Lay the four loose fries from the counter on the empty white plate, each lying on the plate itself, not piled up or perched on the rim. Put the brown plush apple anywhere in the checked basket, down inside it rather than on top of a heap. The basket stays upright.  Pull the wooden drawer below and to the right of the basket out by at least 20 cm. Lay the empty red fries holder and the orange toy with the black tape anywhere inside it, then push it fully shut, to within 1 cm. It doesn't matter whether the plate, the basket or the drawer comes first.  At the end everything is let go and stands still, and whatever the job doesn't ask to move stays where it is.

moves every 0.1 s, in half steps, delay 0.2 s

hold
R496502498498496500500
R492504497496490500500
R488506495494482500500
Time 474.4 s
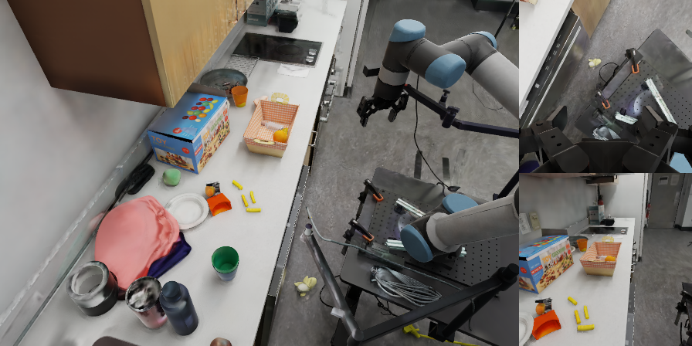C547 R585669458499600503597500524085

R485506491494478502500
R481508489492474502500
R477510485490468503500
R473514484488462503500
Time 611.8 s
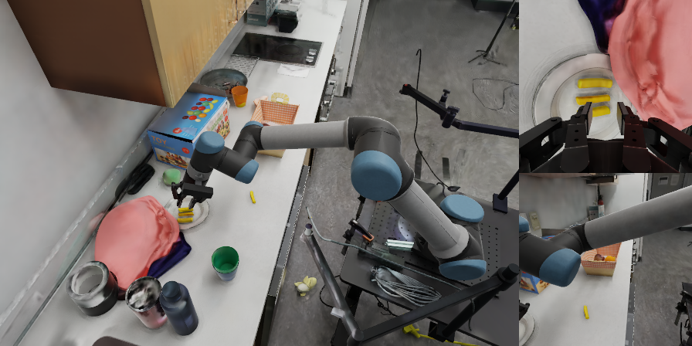C547 R431733430460592493409460489030

hold
R529500520501498492500
R606506564504494474500
R707508605505488452500
R782508615500484440500
R697504570498490460500
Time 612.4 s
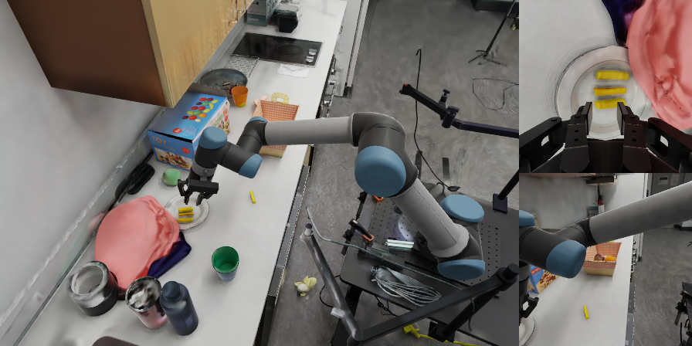C547 R436733433466594494407465487030

R679502545494490466500
R628502524495492476500
R609502519495492480500
R526502504
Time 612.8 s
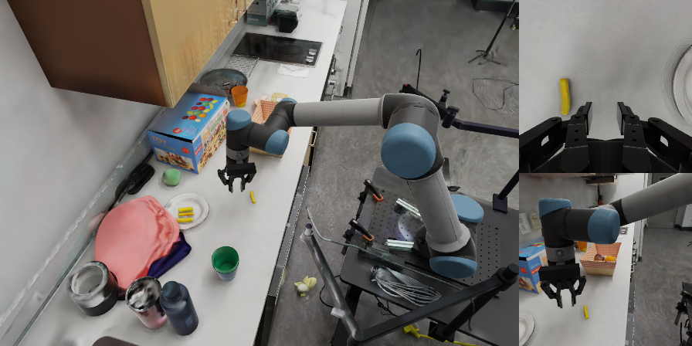C547 R474734448493599492402492480030

R502504502
hold
R502504500
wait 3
R502514498
R502524498
R502532498
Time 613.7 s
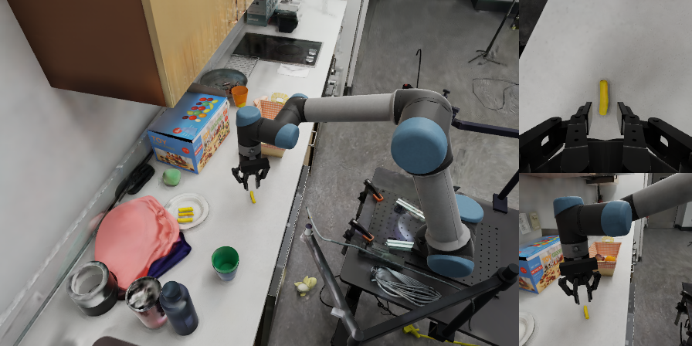C547 R488734450502599489403499477030

R502532496
R502534496
R502536494
R502526496
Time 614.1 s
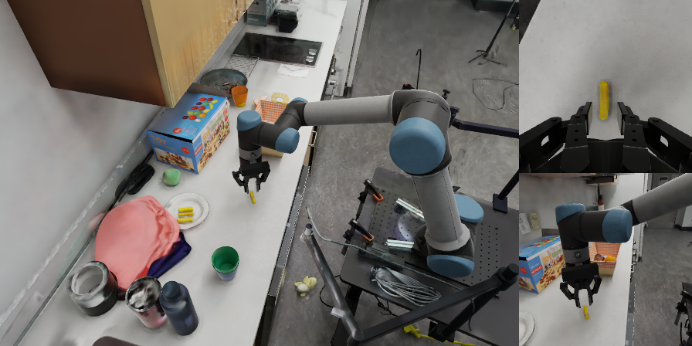C547 R488738450502599490403499477030

R502524496
R502524496
R500522496
R500516498
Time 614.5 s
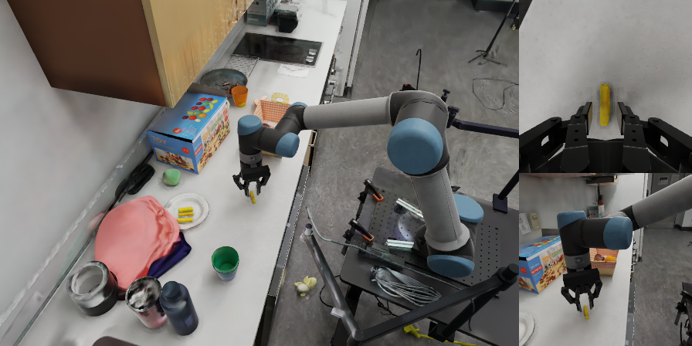C547 R488742450502599490403499477030

R500512498
R500510498
R500508498
R500506498
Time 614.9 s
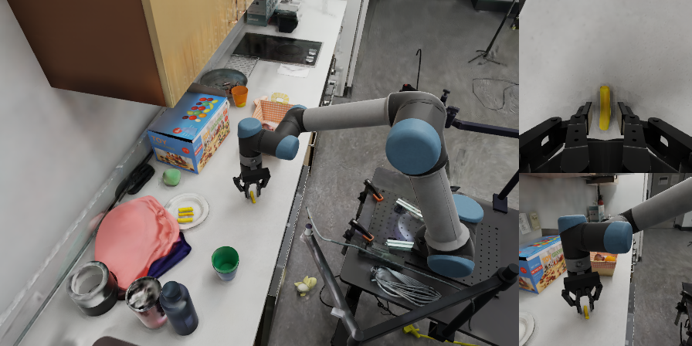C547 R488744449502599490403499477030

R500508498
R500504498500502498470
R500502500500502498470
R500500500500500500473
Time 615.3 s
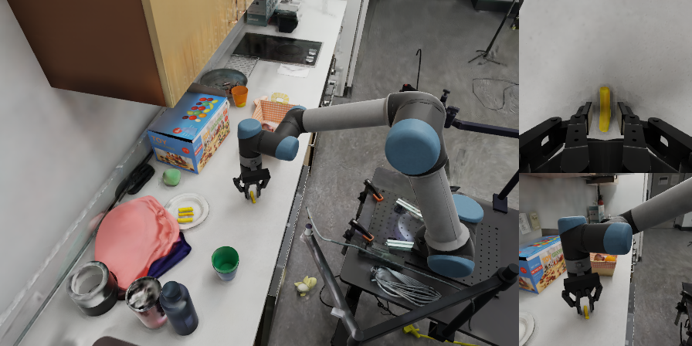C547 R488745449502599489403499477028

R500500500500500500488
R500500500500500500488
R500500500500500500488
R500488502
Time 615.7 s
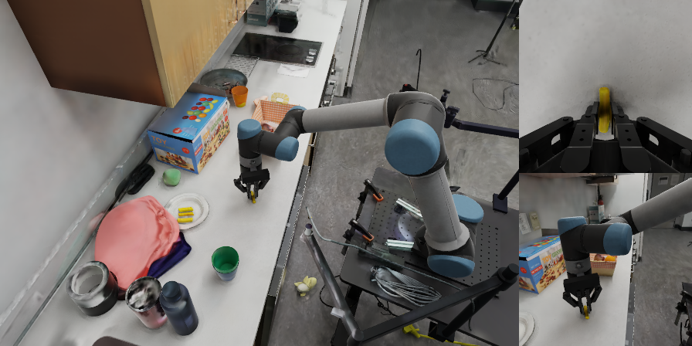C547 R488745449502599490403500477012

R500476502
R500466504
R498462504
R498460506
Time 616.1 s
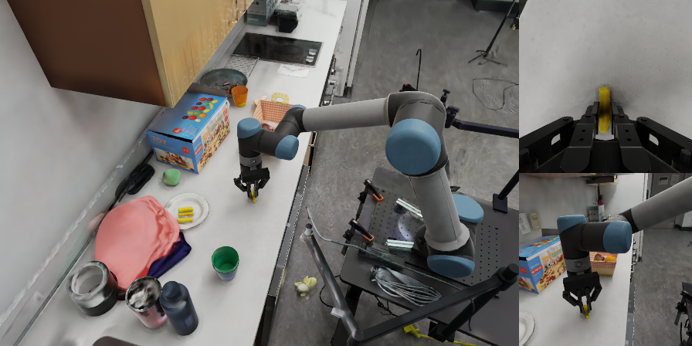C547 R489743449502599489403500477012

R498458506
R498470506
R498480504
R498490502
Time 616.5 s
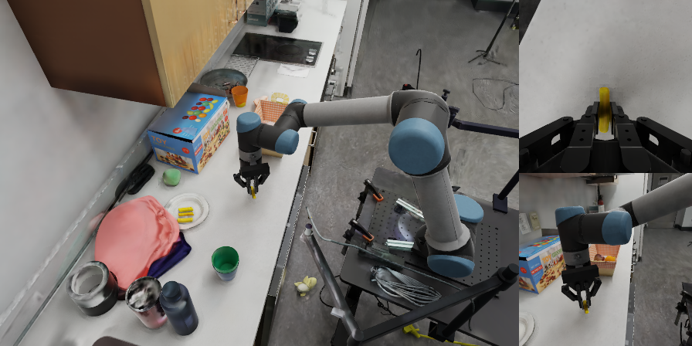C547 R489739450503599489403500477012

R498490502
R498492502
R498496502
hold
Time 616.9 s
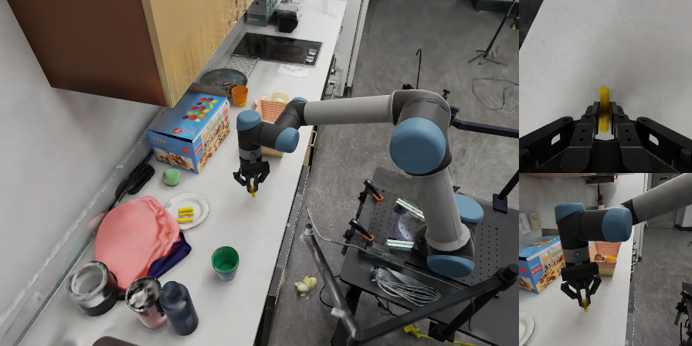C547 R488737450502599489403500477012

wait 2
R498498500500502500490
R492498500502506500490
R484498501502512500490
R474500502502520500490
R464502500502526500490
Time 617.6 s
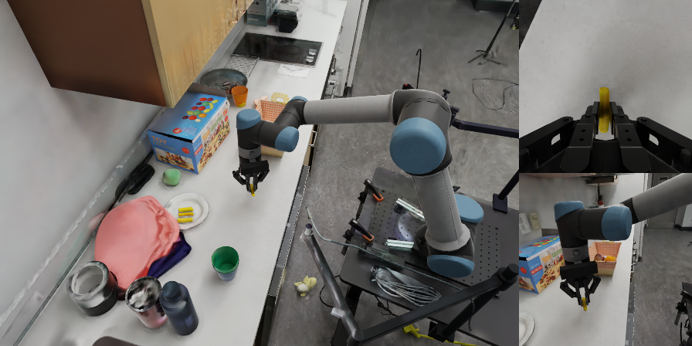C547 R487736450502599490402500479012

R456502499502532498490
R450502499502536498490
R444502499502540500490
R440504498502544500490
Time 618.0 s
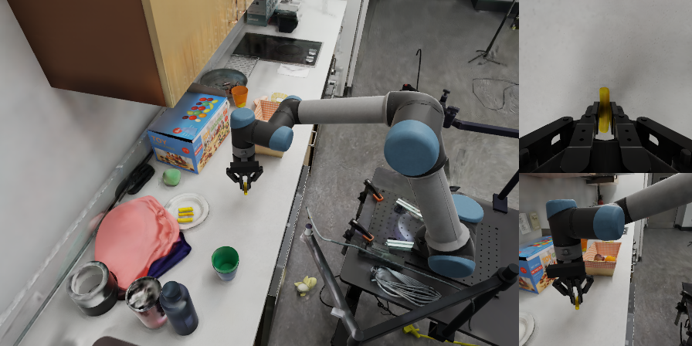C547 R482735451500600491400499493012

R436506494502548500490
R433506492502552500490
R431506492502554502490
R429506490500554502490
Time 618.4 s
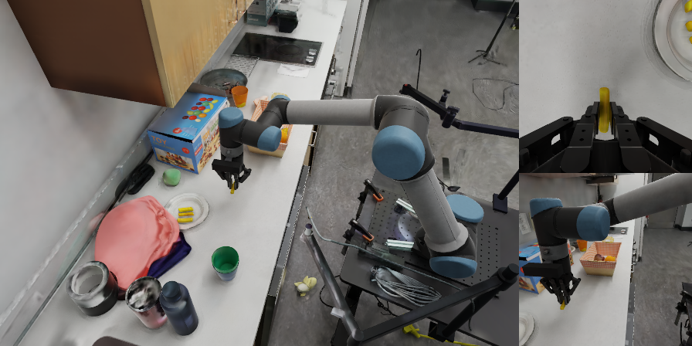C547 R470734451497600493403499525012

R429508488498556502490
R429508486498556502490
R433510484498556502490
R435512482498554502490
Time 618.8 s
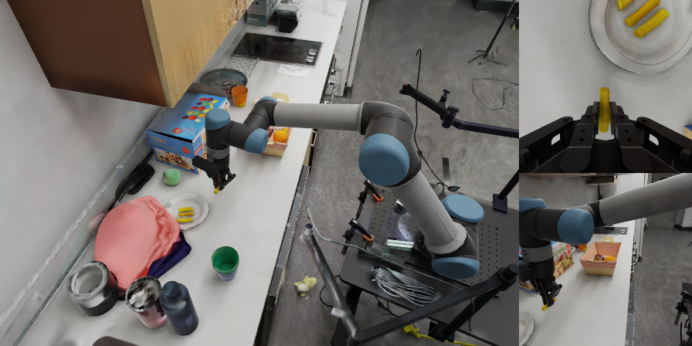C547 R457733450493600496418496556012

R439512480496554502490
R439512480496554504490
R445514479496550504490
R449514479496546504490
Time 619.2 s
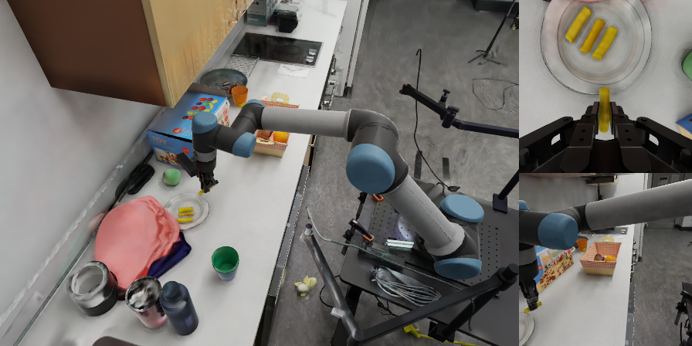C547 R445733447489599497442495581012

R455514481496542502490
R459514481496540502490
R465514482496536502490
R471514482496530502490
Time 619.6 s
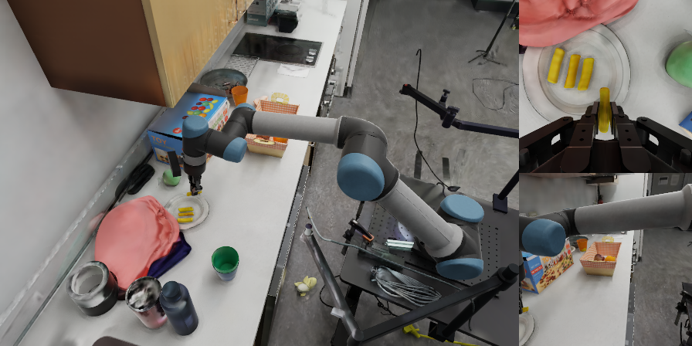C547 R436733445485599499468496595012

R477514485496524500490
R483514487496516500490
R489514491498510500490
R496514492
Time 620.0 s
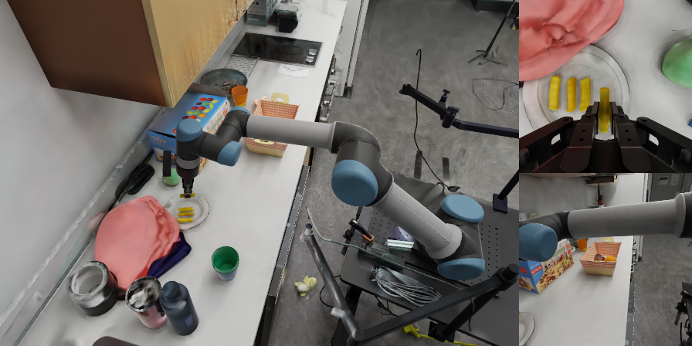C547 R431733442483598500486498599012

R498514494
R500514496
R500514496
R500510498
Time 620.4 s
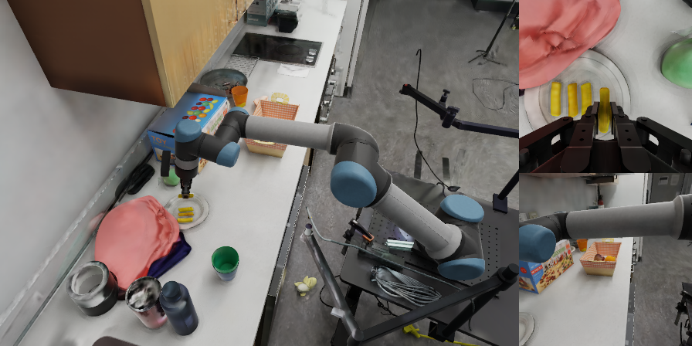C547 R430734442482598500489498599012

R500506498
hold
hold
hold
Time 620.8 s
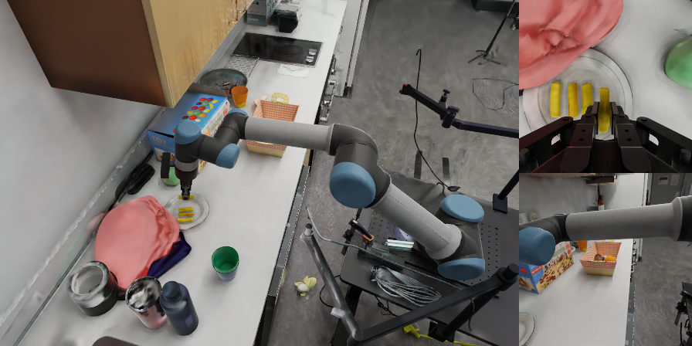C547 R429735441483598500489498599012

hold
R498512498
R494522496
R494520496
R496518498
R498518500
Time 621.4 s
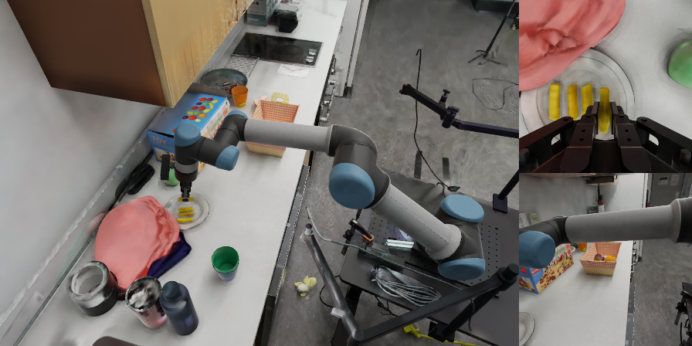C547 R429737441483598500489498599012

R500516500
R500512500
R500508500
R500504500
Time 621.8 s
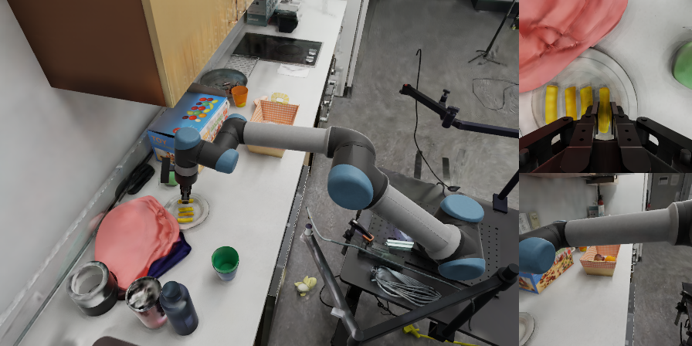C547 R429740441483598500489498599012

hold
R500502500500500500514
R500498500500500500507
R500498500500500500507
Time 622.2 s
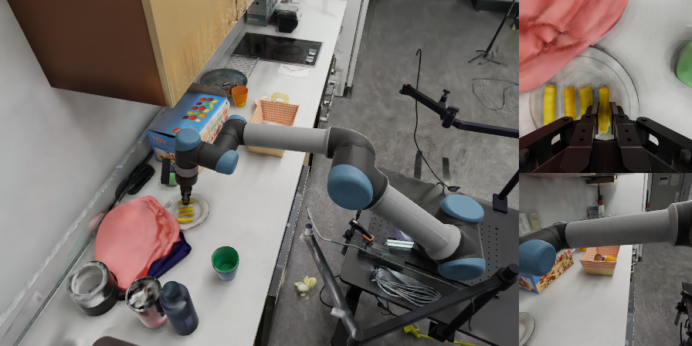C547 R429741441483599500489498599012

hold
R500486500
R500474500
R500464500500500500540
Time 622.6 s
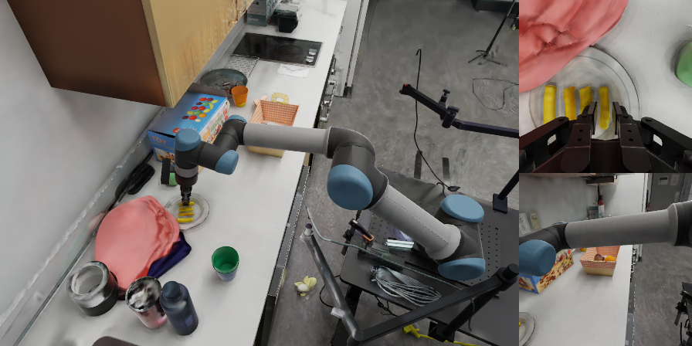C547 R429741441483599500489498599019

R500460500500500500540
R500458500500500502540
R498456500500500502540
R498468500500500502538
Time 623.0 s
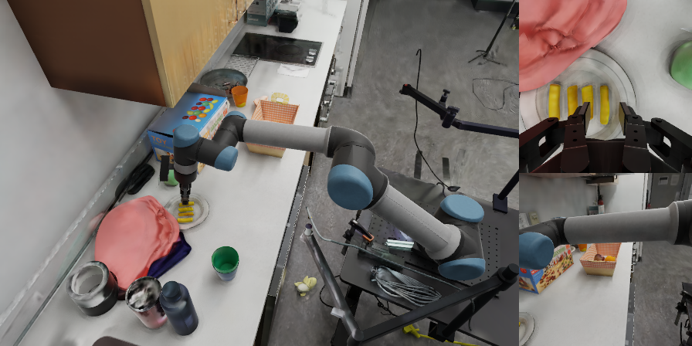C547 R429737441484599499489499599041

R498480500500500500526
R500494500500500500513
R500494500
hold
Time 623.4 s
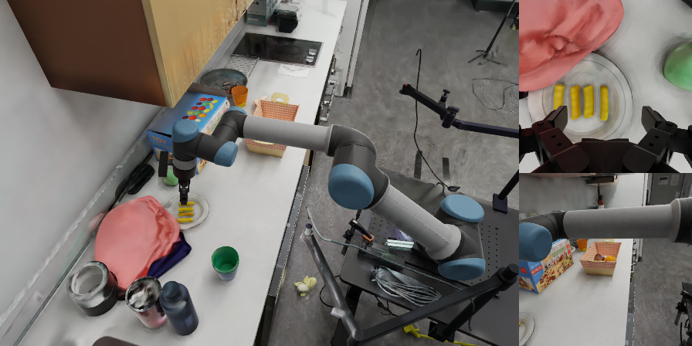C547 R429733441483599500489499599084

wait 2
R508490496
R529472484
R560452468
R587438456
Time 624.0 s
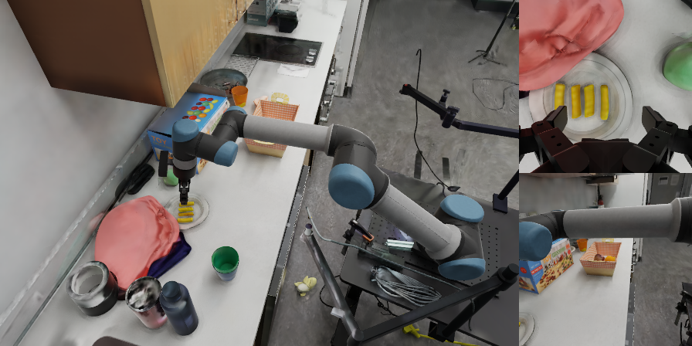C547 R429732441483599500489499599085

R603438449
R597446454
R572466467
R533482486
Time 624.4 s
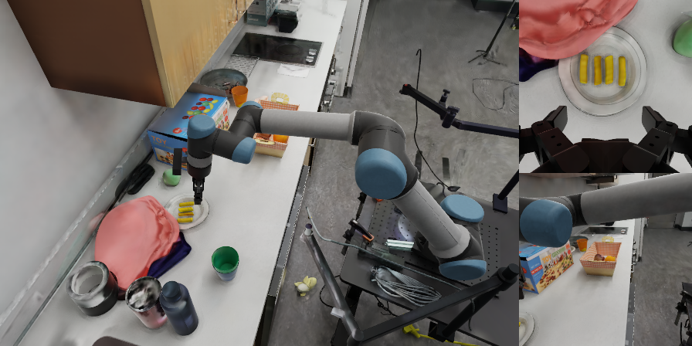C547 R445722433483599499489499599085

R508494496
hold
hold
hold
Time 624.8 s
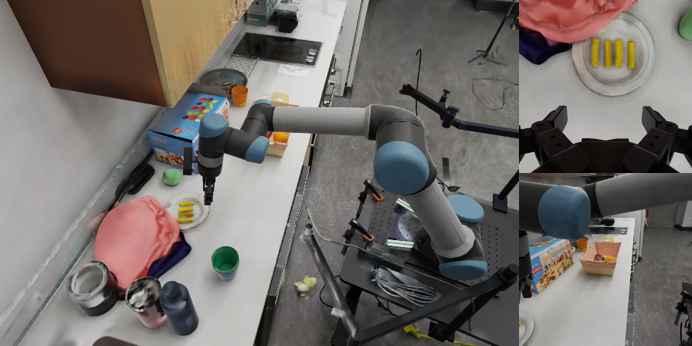C547 R451719430483599499489499599085

hold
hold
hold
hold
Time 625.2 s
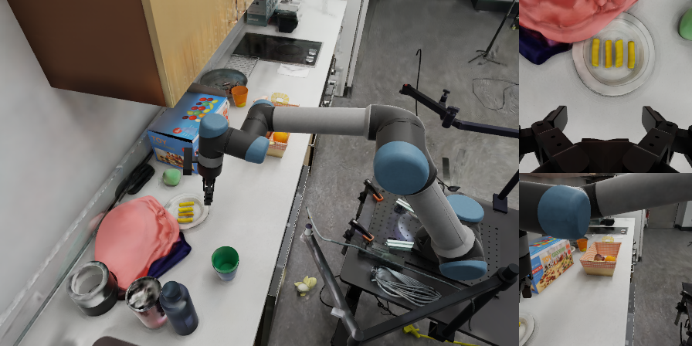C547 R451719430483599500489499599085

hold
hold
hold
hold
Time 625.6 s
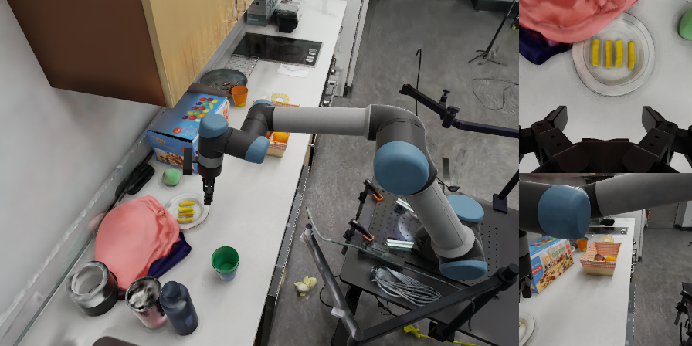C547 R451719430483599500489499599085

hold
hold
hold
hold
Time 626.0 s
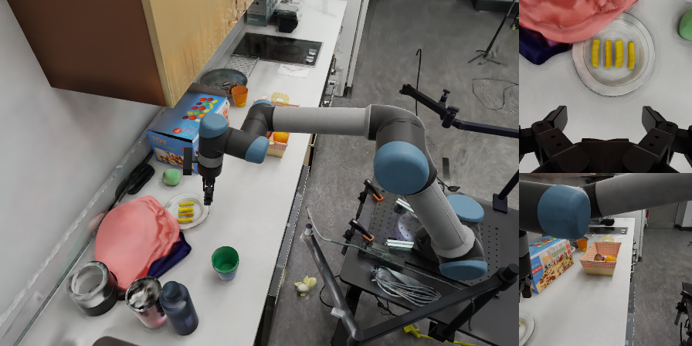C547 R451719430483599500489499599085

done
